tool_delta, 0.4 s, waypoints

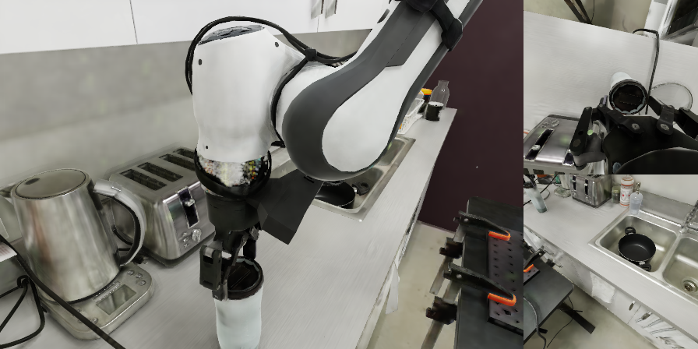R -33 355 339, 0 100 0, -42 0 -91, 88. Camera 526, 1 46 89, 100 -2 0

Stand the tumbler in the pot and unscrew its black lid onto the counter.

R503500497500500500460
